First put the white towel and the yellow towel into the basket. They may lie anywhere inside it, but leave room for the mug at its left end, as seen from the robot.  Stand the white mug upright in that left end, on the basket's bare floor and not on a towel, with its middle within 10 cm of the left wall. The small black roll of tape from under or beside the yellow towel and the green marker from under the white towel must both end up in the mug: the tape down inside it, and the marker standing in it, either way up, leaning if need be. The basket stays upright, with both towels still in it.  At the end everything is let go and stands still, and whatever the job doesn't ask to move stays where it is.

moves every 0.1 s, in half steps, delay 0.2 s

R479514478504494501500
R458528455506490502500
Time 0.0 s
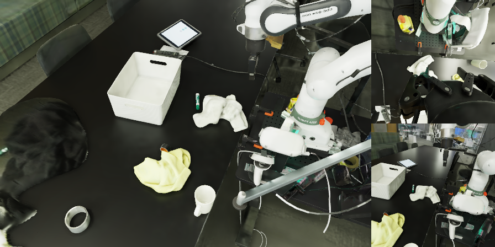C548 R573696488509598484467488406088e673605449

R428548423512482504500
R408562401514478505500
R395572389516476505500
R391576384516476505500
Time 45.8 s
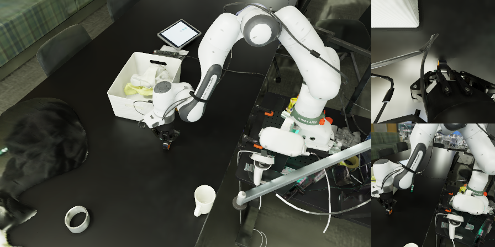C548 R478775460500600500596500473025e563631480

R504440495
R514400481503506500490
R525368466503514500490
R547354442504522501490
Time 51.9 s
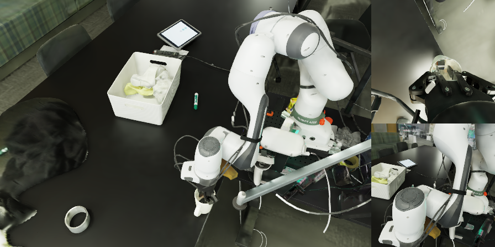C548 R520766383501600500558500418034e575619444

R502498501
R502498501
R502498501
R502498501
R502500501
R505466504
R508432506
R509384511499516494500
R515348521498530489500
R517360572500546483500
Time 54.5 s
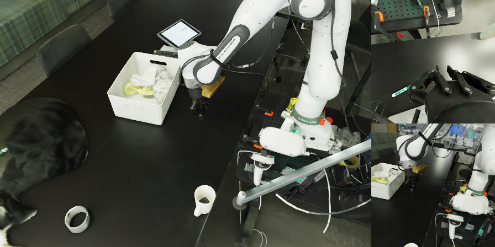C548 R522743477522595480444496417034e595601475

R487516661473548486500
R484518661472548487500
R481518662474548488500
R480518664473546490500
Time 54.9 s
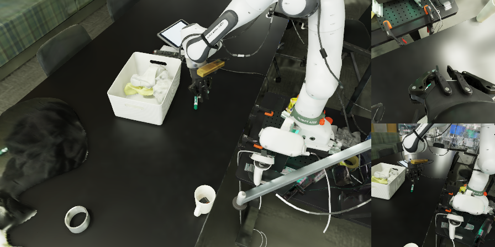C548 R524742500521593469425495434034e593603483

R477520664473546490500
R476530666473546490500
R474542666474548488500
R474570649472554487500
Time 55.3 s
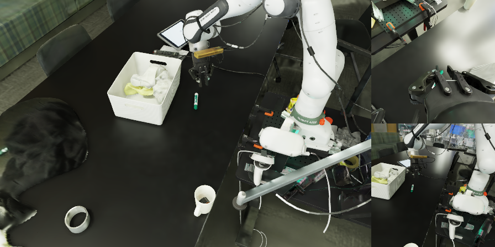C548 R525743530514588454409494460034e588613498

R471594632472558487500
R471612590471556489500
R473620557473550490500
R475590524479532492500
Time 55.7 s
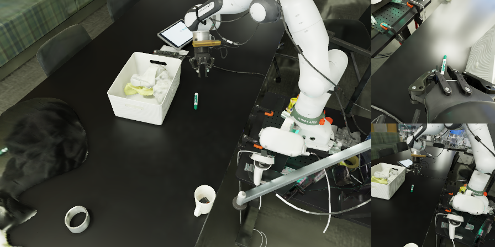C548 R524750553504583444401497488034e584627512

R475552507485518497500
R475520497488508499500
R477500494492504501500
R480496493490502503500
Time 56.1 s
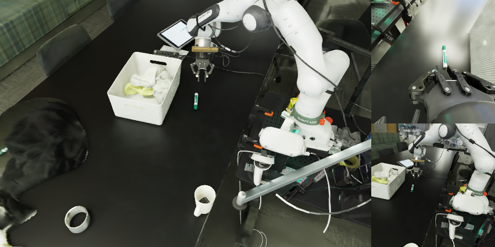C548 R524764559498579439400501505034e582640521

R485500489490502503500
R489504492492502501500
R494508495
R497508498
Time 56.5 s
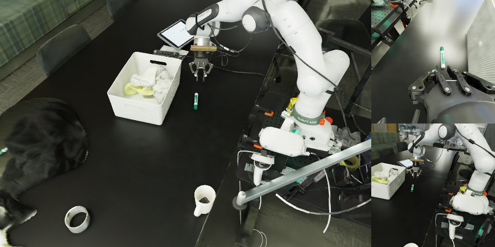C548 R522762559497578437400501506034e582641521

hold
hold
R502496501
R500494500
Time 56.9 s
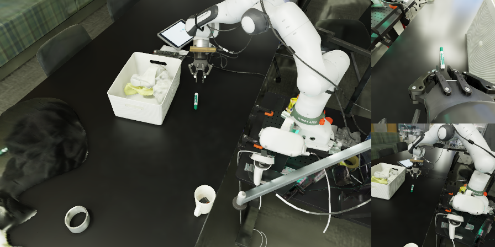C548 R521764558496576436400501506034e581644522

R500496497
R500498497
hold
hold
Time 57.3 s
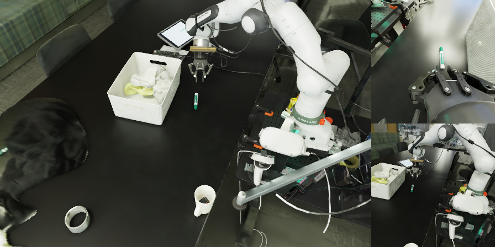C548 R521764559496576435400500507034e582644522

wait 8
R494520481500498500512
R486540465500496500512
R478564449502496501508
R471584444
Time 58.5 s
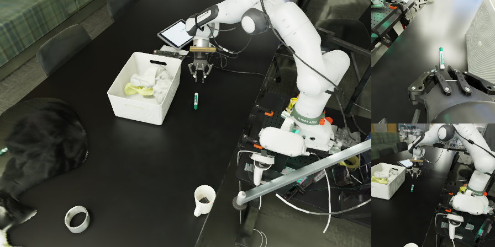C548 R521764558496576435400500506041e581644522

R474588454
R483582465
R491570481
R494560491
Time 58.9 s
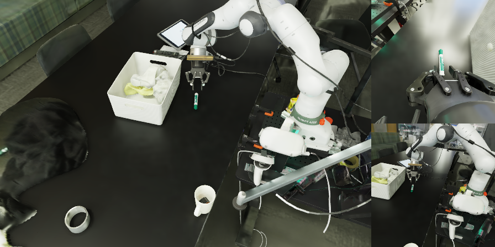C548 R517773549498576435400501505045e578646521

R496544499
R493530503
R492522504
R491518506
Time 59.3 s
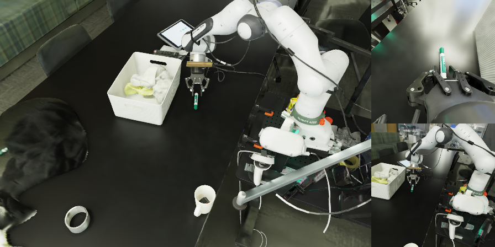C548 R517779546498576435400502505045e577649521

R493518507
R493518507
R495516504
R496512502
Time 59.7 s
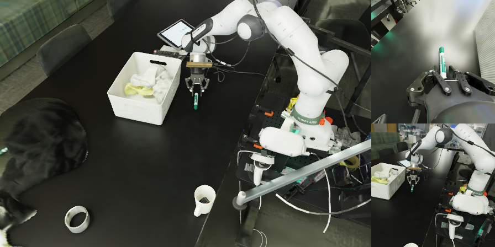C548 R517780546498576435400502506045e577650521

R496508502
R496502502
R498500503
R498498503
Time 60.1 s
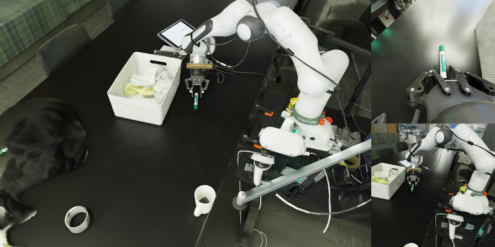C548 R517782547497576436400500505045e577650521

hold
hold
hold
hold
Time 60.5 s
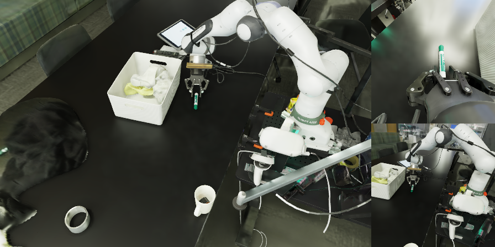C548 R516782547496577436400499505045e576651521

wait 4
R501498498500498497460
R501498498500498497460
R503498500500498497460
R504498498500498497469
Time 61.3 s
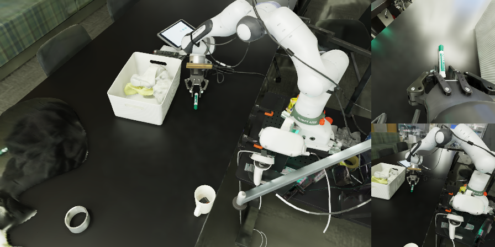C548 R516782547496577436400499505037e576651521

R506498499500500497479
R506500499500500497482
R504500501500500497482
R504500501500500497482
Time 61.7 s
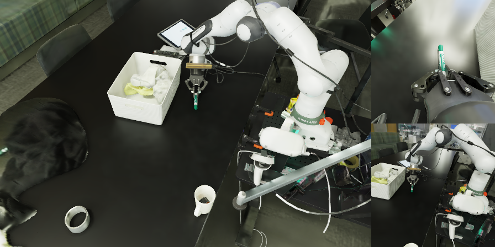C548 R516782547497577436400499505018e576651521

R503500502
hold
hold
hold
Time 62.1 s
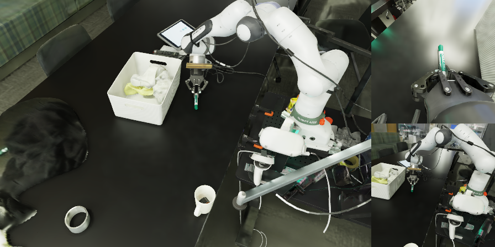C548 R516782547497576435400500504018e576651521

hold
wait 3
R500466497
R501432496
R502388470497478518490
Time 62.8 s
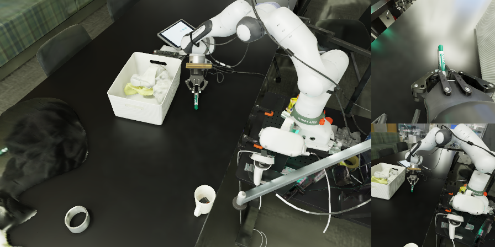C548 R516782547498576435400501504018e576651521

R505354445497456535490
R511338414494436550490
R517334389492424559490
R523346369490418565490
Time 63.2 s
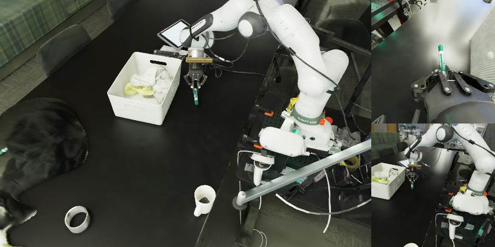C548 R515769545499575434401492492018e578644518

R528358360491416567490
R532376353490416569490
R535388350490414569490
R538404345490414569490
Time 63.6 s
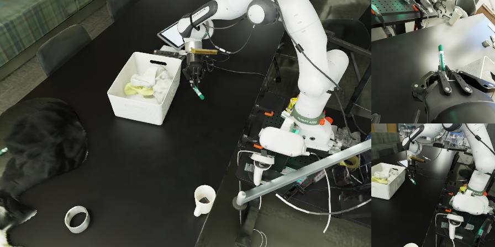C548 R513750531504573431415467460018e582629512

R538416342491414570490
R537432337491414570490
R536446334493416571490
R534464330493416571490
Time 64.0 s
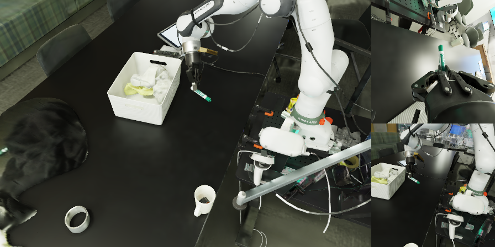C548 R514735509511570429454440434018e588616504

R531478325492418573490
R527486320484420573490
R525490318479422574490
R523492322474424573490
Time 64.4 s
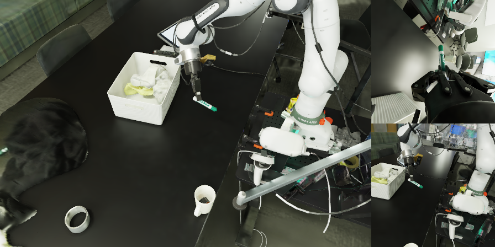C548 R517727480520569430514428432018e592608493

R524494324473424572490
R520494326473424572490
R518496325473424572490
R517496327470424572490
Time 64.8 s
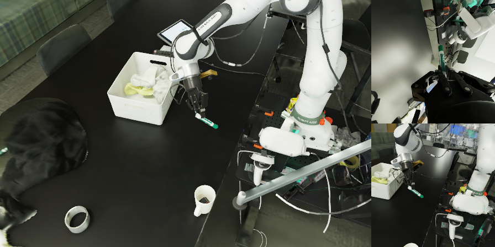C548 R519725452528565430560431460018e592605486

R515496326470424572490
R512498326468424571490
R510500327467424570490
R507504327465424569490
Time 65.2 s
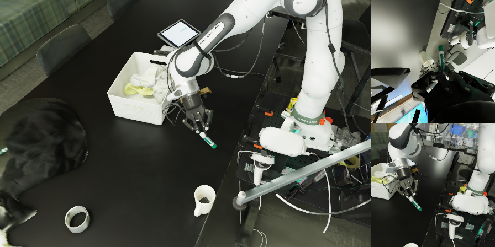C548 R521724425535564432588452500018e590604480

R501506325465424569490
R495516340470442555490
R493526356478458541490
R490532384486476527490
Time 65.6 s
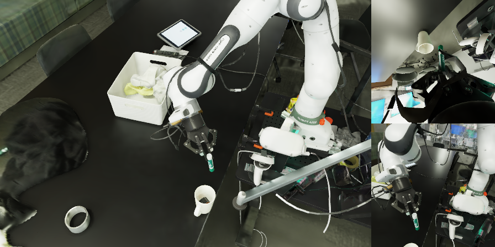C548 R524723398541566437590483541018e586606474

R489536406490488517490
R488526442493494513490
R488516469494496508490
R487508488496498509490
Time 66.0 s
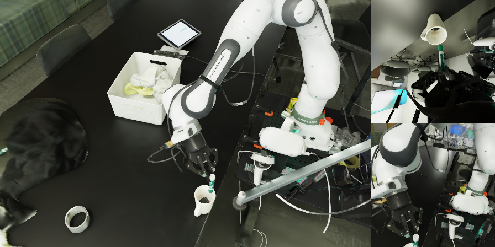C548 R525726381542567439585495553018e580610471

R486502495497500508490
R490502497499500509490
R491502499499500509490
R494502498499498509490
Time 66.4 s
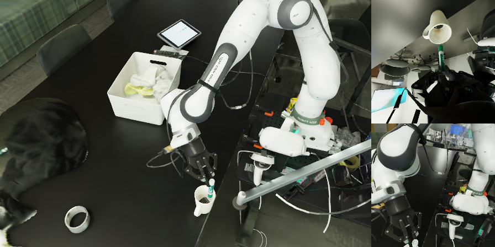C548 R524728377543566438584496554018e577613470

R498500499498498506490
hold
R504500501
R505502504
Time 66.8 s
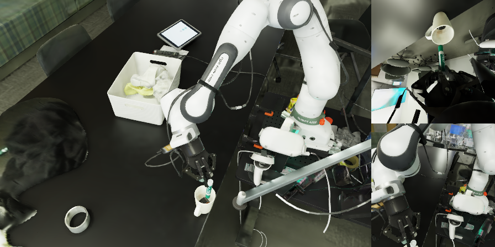C548 R523728377541567438584499554018e577613470

R505502504
R505502504
R503500502
hold
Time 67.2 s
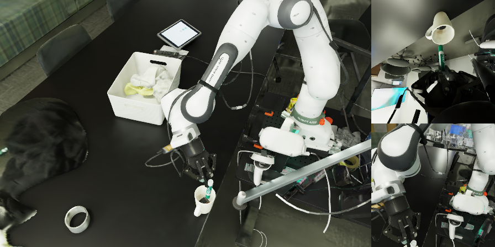C548 R523728377541567438584500555018e577613470

hold
hold
R500522500
R500546500
R500568497
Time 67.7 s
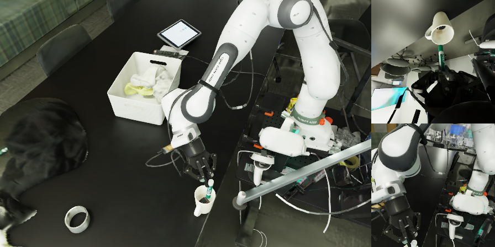C548 R523729377541567438584500554018e577613471

R498582496
R496586495
R496584495
R494570495
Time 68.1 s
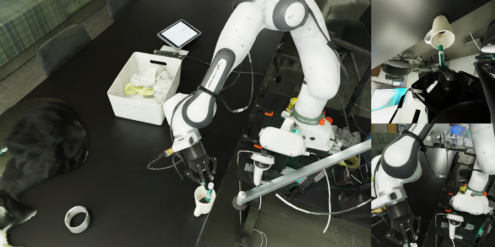C548 R524736377540567437584500554018e574616471

R491556496
R488546496
R488542496
R488542496
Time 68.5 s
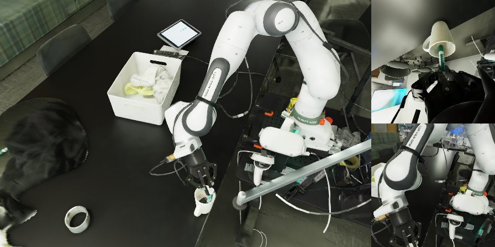C548 R525745377540567437584500554018e569621472

R490542497
R491534496
R491526496
R491518496
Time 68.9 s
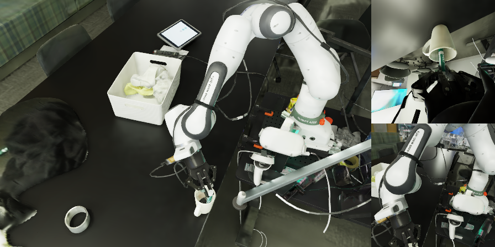C548 R524749378540567437584500554018e567624472

R492514494
R492514494
R494512495
R495508496
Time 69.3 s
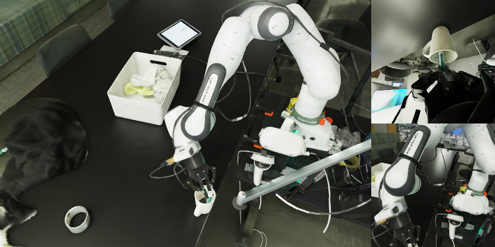C548 R524751378540567437584500554018e566625472

R497504500
hold
R503496502
R503496502
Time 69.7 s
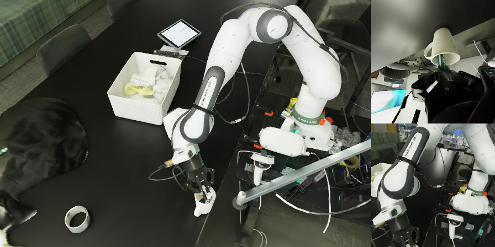C548 R523753377540567438584500554018e565626471

R503496502
R503496502
R503496502
R503496502
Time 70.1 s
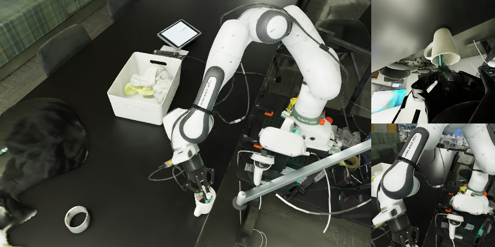C548 R523753377540567438584500554018e565627471

R503496502
R502496501
R502496501
R502496501
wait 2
R502498501500502500523
R502498501500502500523
R502498501500502500522
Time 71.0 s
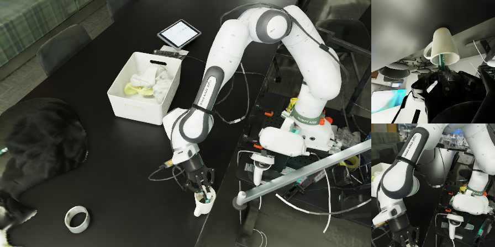C548 R523753377541567438584500555018e565627471

R502498501500502500513
hold
hold
hold
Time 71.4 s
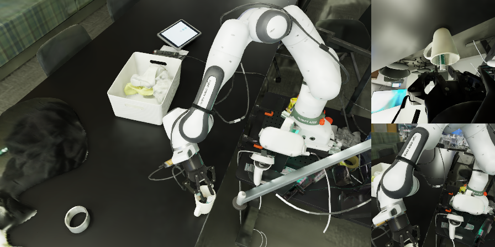C548 R523753377541567437584500554040e565627471

hold
hold
hold
hold
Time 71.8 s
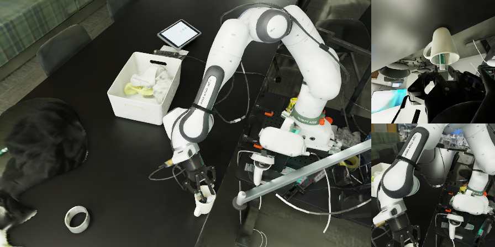C548 R523752377541566437584500554040e565626471

hold
R497500498
R497500498
R485476517
R475450534
R466430544510516500500
R466420547521532495500
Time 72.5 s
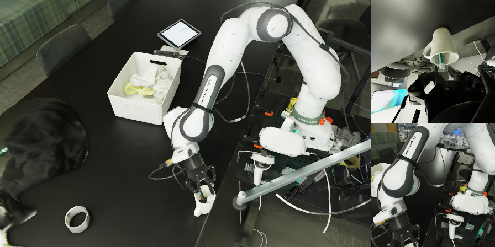C548 R523751378540567437584500554040e566625471

R477432535539560494500
R488450523555582493500
R495474516566598494500
R501488513567596492500
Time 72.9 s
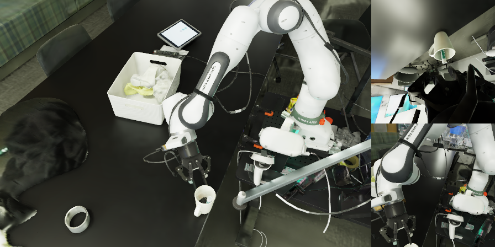C548 R515742384528572437594493534040e574617471

R501492513552574496500
R493500517547568497500
R486506519536556499500
R480518520537558497500
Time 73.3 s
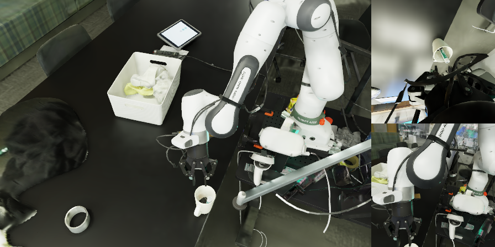C548 R515740384507589454598485485040e586606459

R482520514534552497500
R485514507526536499500
R490508500514520501500
R490502500507508500500
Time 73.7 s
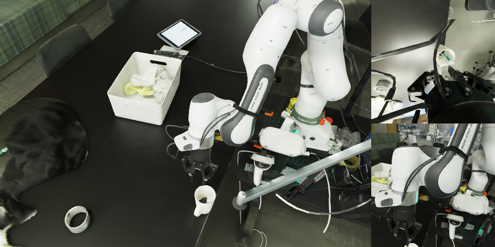C548 R513741387498595470589488456040e590604452

R488502503
R489504505
R492504501
R492504497
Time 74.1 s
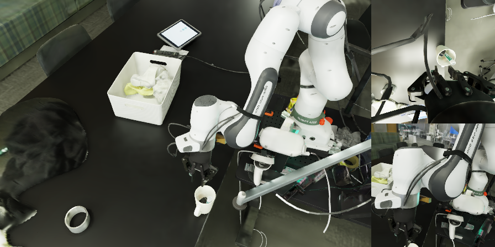C548 R513742387496596473585490449040e591604450

R495502494
R496502495
R498504496
R498506499
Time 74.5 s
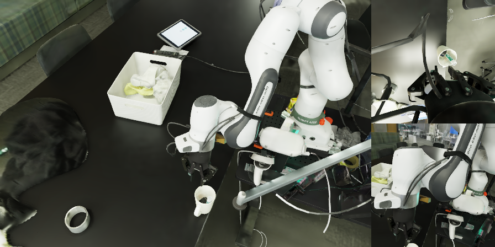C548 R512742387495597475586491450040e591604450

R500506500
R500506500
R501504498
hold
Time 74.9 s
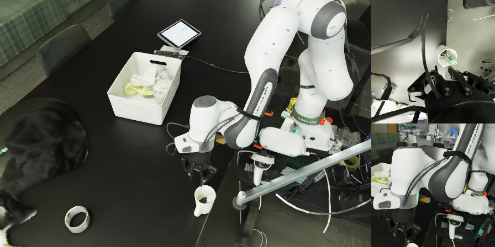C548 R512742387495597475586491450040e591604450

hold
hold
hold
R500526500499500502490
